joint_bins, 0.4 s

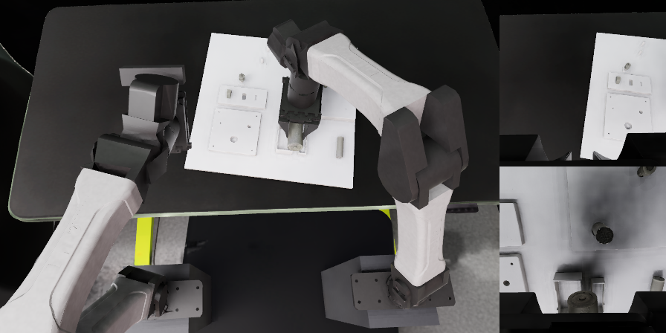R joints 27 124 101 -68 2 38, 330 -57 62, 2 -3 -100, -18 -98 2, 30. L joints -17 66 53 -34 -12 -11, 295 188 160, 70 1 -71, -1 -100 -2, 25. Camera -8 54 786, 35 -1 -94, -4 -100 0

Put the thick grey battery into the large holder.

130 134 130 130 127 129 0 128 128 128 128 128 128 87
